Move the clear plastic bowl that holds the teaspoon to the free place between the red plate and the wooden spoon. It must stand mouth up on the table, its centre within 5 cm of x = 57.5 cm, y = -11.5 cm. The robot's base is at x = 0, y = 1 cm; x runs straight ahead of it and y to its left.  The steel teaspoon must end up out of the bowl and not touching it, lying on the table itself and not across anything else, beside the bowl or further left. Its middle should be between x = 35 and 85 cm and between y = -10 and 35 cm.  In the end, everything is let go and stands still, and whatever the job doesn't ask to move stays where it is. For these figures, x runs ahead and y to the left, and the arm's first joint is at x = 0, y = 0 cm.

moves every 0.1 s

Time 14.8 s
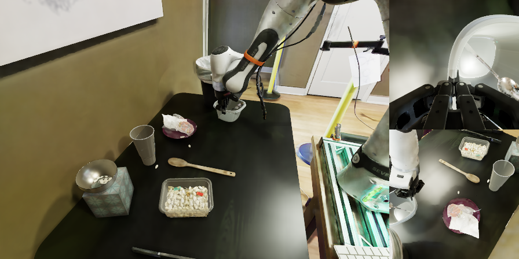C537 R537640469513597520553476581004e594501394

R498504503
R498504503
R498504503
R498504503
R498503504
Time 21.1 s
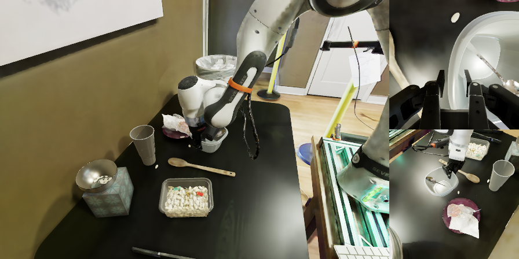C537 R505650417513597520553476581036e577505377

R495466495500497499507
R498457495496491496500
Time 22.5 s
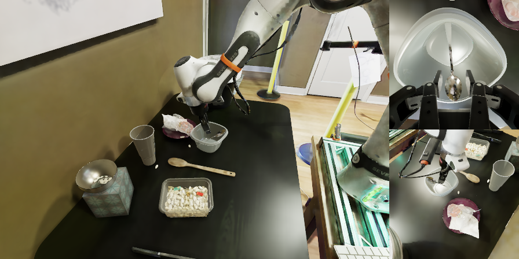C537 R513641433529595509489494599039e582506388

R507520500493490496500
R505517499495495497500
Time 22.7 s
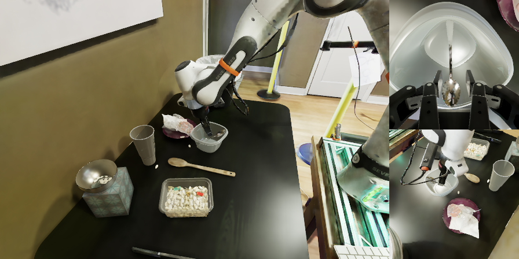C537 R515645433530595507485497599039e581508390

R505516498497496498500
R504514498497497499500
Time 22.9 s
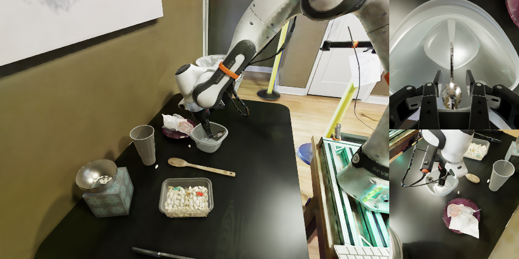C537 R516648433532595507484498599039e580510390

R503511499498497500500
R502508500
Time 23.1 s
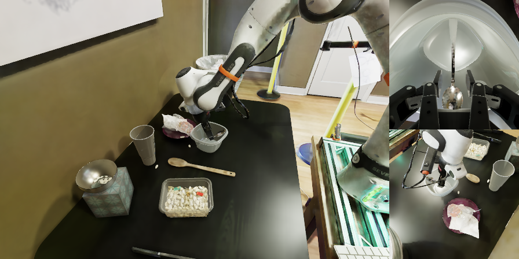C537 R517650433532595506483499599039e580511391

R501506501
R502505501
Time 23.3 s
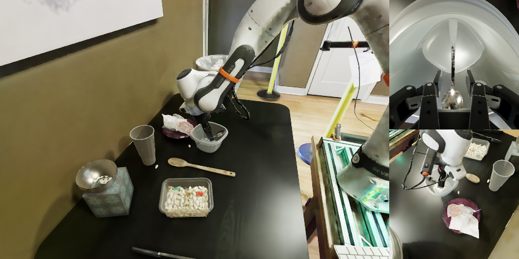C537 R517652433532595506483499599039e580512391

R502505501
R502506501
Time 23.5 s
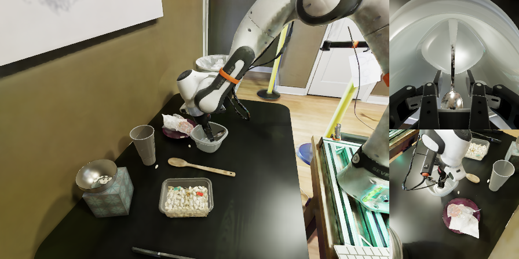C537 R517653433532595506483499599039e580513392

R502505501
R502503500
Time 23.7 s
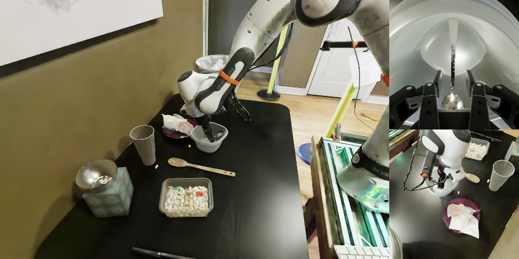C537 R518654433532595506483499598039e579513392

R501500500
R500497500
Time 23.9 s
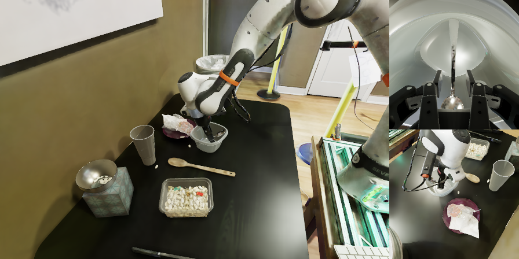C537 R518655433532595506483499598039e579514392

R500496501
R500496501
R500496501
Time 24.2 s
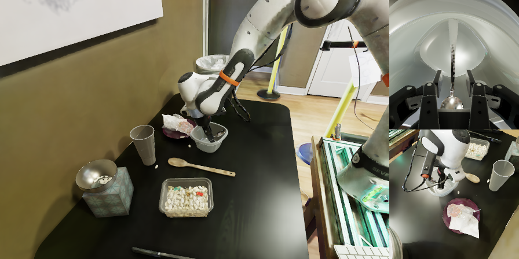C537 R518655433532595506482499598039e579514392

R500496500
R500496499
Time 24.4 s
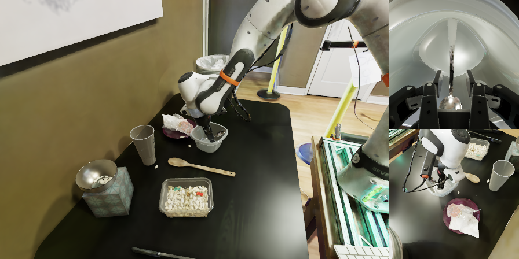C537 R518655434531595506482500598039e579514393

R500496498
R500496498
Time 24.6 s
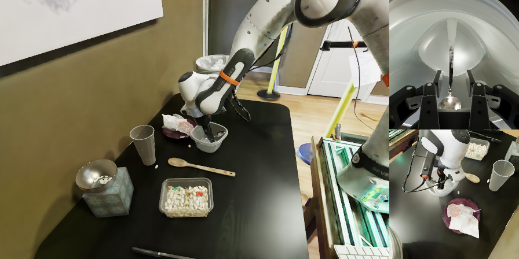C537 R517655434531595506481500598039e579513393

R501497498
R501498498
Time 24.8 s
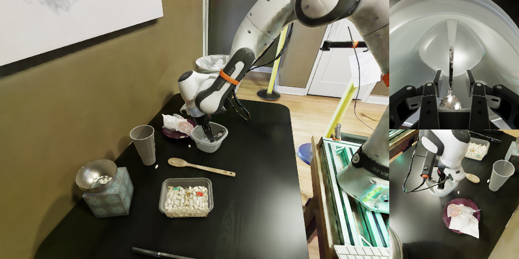C537 R517654434531595506481500598039e580513393

R502499498
R503500498
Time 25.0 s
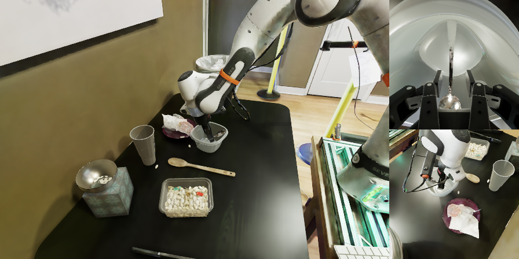C537 R517654434531595506481500598039e580513393

R503500498
R504500496500501499490
R504500495500501500490
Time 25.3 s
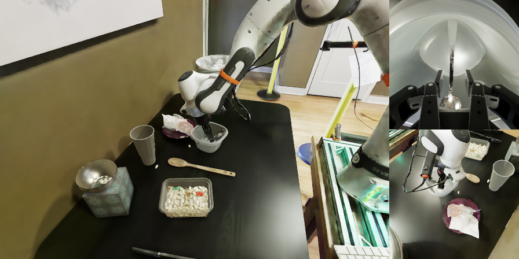C537 R517654433531595506481500598033e580513393

R503499495500501500463
R502499496500501500471
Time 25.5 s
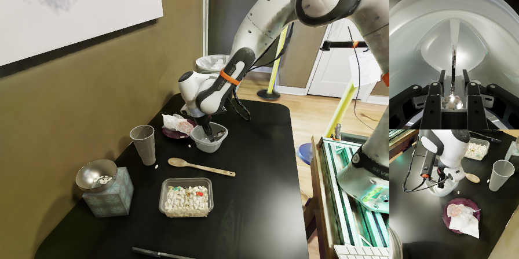C537 R518654433531595506481500598023e580513393

R501499498500501500472
R501499499500501500482
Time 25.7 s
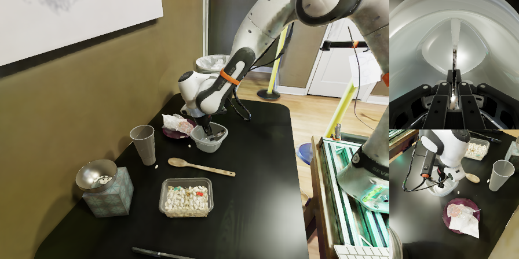C537 R518654433531595506481500598007e580513392

R501499499500501500492
R501499499500501500494
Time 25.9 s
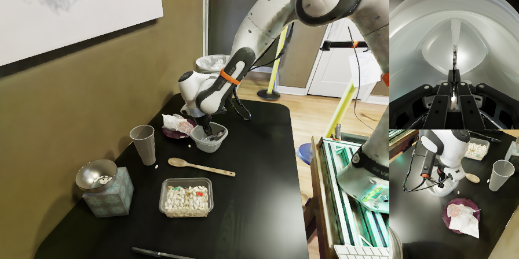C537 R518654433531595506481500598006e580513392

R501499499500501500494
R500499499500501500494
R500499499
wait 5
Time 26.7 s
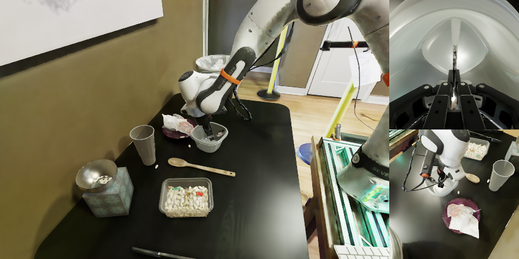C537 R518654433531595506481500598006e580512392

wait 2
R501497499501500497494
R502494500501500494494
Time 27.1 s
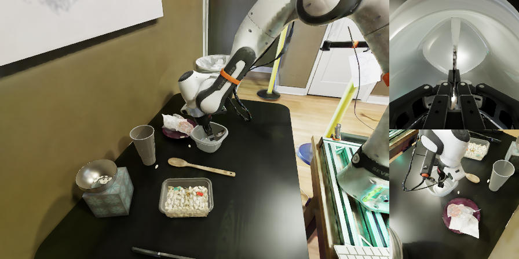C537 R518654432532595505482500598006e580512392

R506491501501500494494
R506489503502500496494
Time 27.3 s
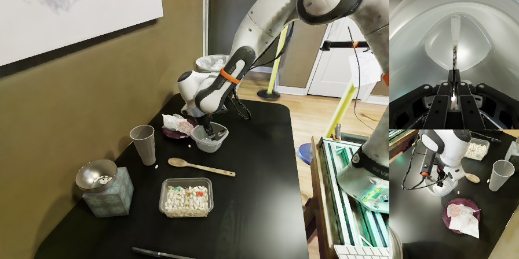C537 R520653432534594505482501598006e580512392

R505486505501499499494
R506484505501499501494
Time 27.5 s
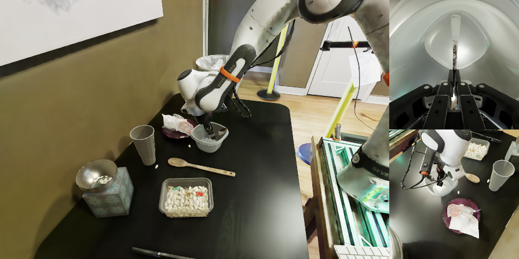C537 R520651432535594506483500598006e581511392

R506482504500499503494
R506481503500499504494
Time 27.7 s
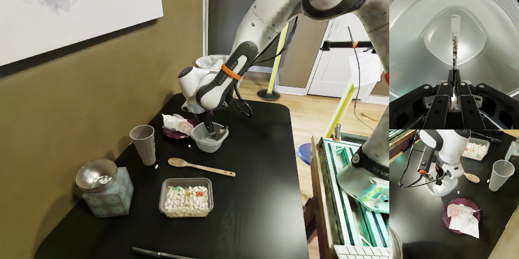C537 R521648433534594506483500599006e582509391

R503487501499499504494
R501493500499498503494
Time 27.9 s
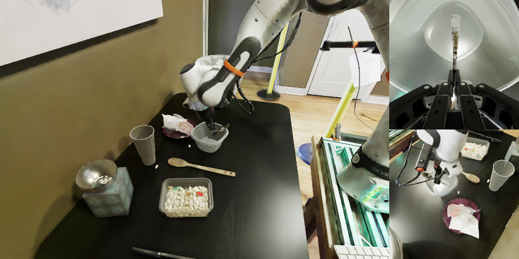C537 R521646433533594506484499599006e583507391

R500498499499498502494
R498501500499497502494
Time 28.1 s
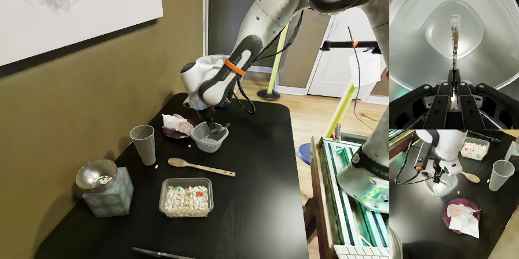C537 R522645433533594506484499599006e584506390

R498503500499497502494
R497502501499497502494
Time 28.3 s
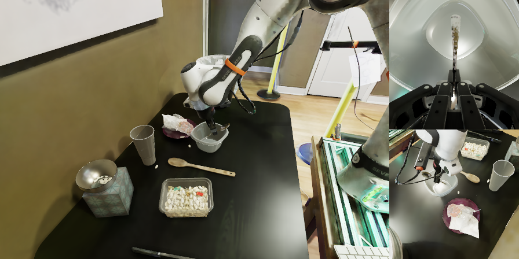C537 R522645433532594506484500599006e584506390

R498501502
R499500502
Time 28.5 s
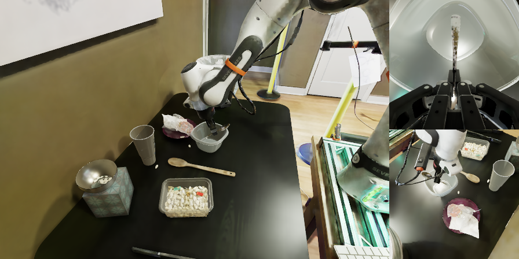C537 R521646433531595506482500598006e584506390

hold
hold
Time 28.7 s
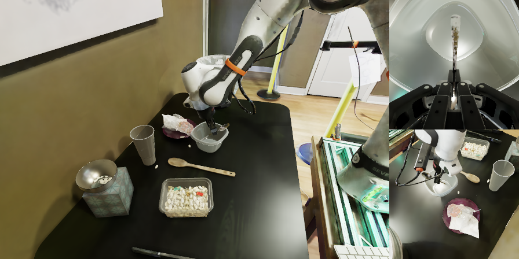C537 R521646433531595506482500598006e584506391

hold
hold
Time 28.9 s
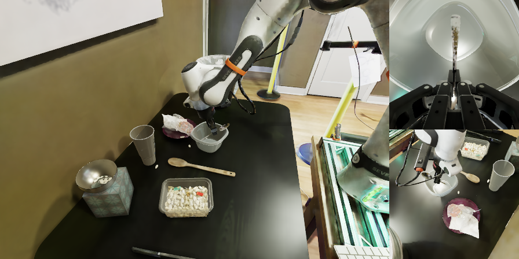C537 R521646433531595506482500598006e584506391

hold
R500486498500502501494
R501472497500503502494
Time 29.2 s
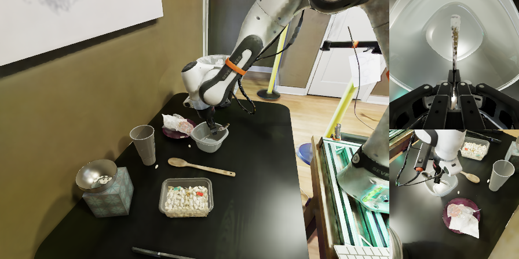C537 R521645433530595505482500598006e585505390

R504454486501508506494
R508442475502511509494
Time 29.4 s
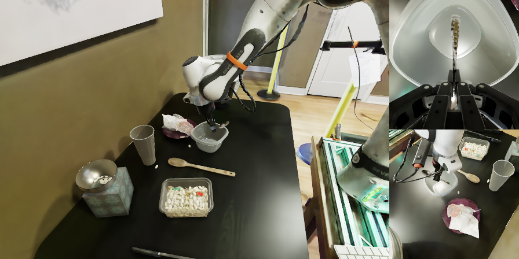C537 R520639432527596504485500599006e587501388

R512451462502514511494
R515466454503515511494
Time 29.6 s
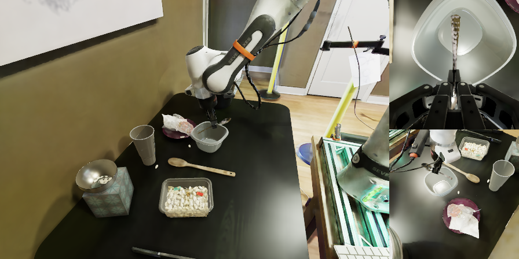C537 R520631427522598503491499600006e592495384

R518481449503516511494
R517495447503517511494
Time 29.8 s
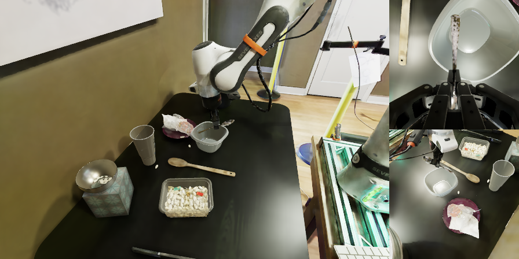C537 R522628420516599503498498600006e597490380

R516501448503517511494
R514504451503517511494
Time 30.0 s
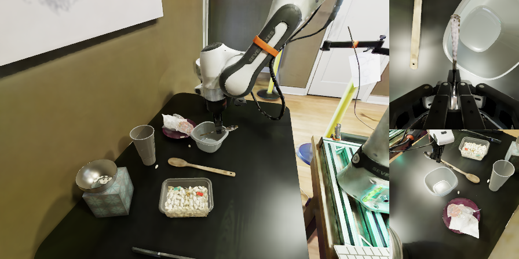C537 R524629412510599502506497600006e600487376

R513503452502516511494
R511503451502516511494
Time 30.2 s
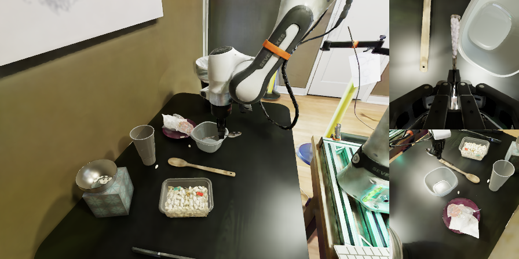C537 R525631405505600502513497599006e602484373

R510502452502516511494
R509501451503516511494
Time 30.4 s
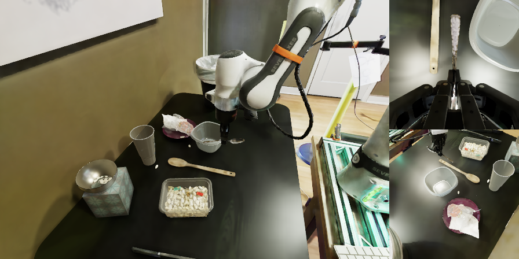C537 R527632398499600503521497598006e604483370

R508501450502516511494
R508501450502515511494
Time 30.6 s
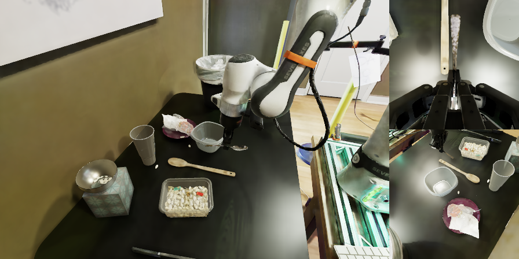C537 R528633390493600503528499596006e605482367

R506500464502511508494
R506504466502510506494
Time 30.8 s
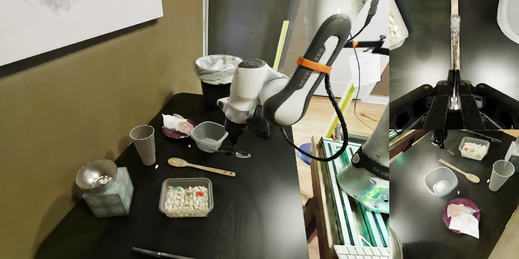C537 R529633384489599504533499594006e606481365

R505508467502509506494
R504512462502510506494
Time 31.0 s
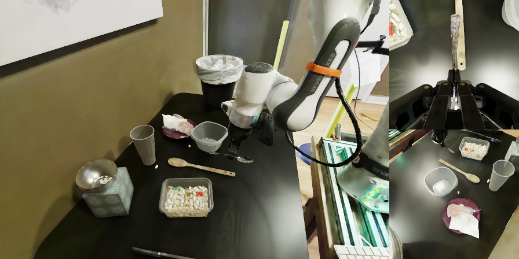C537 R531634379487599506536499593006e605480363

R503510470501508505494
R501521474501505503494
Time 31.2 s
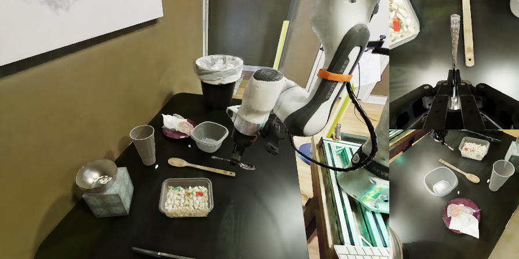C537 R532636373484598507539500592006e604481361

R499531481501503501494
R498543483
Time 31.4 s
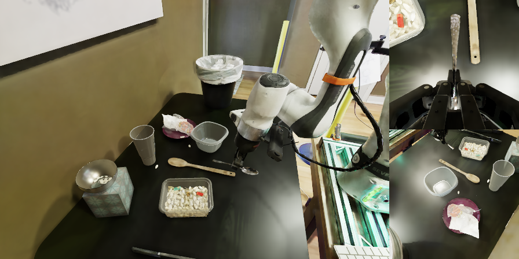C537 R533638370482598507540501592006e601482360

R496539489
R492542497
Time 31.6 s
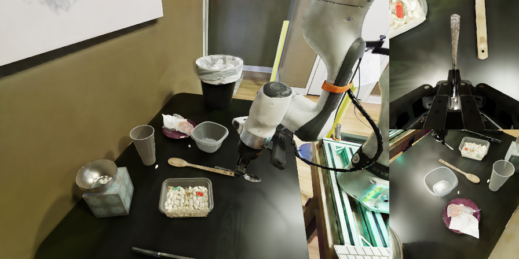C537 R535643366483598506541502591006e596484358

R488541505
R488540508
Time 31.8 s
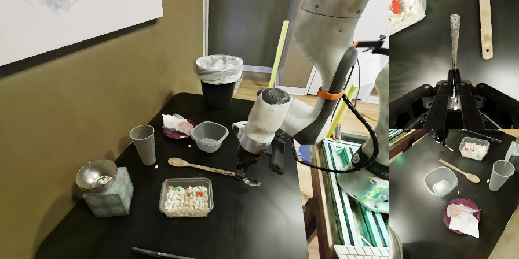C537 R535647366483598505542502591006e590487355

R489538509
R489533509503500499494
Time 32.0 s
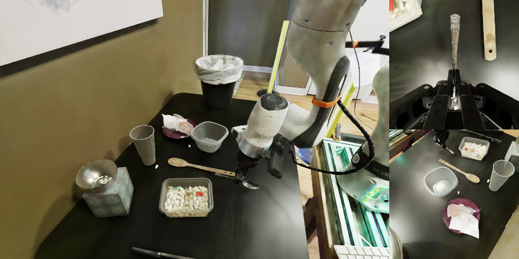C537 R535651365483598505541502591006e585491352

R489529509
R489524509
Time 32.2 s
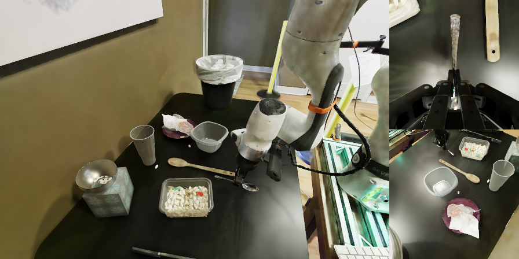C537 R534654366484599505541502591006e581494350

R489521509
R490520509
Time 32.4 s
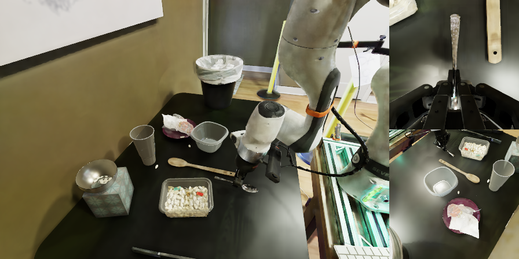C537 R534656366484599505541502591006e579496349

R490519508
R491518508
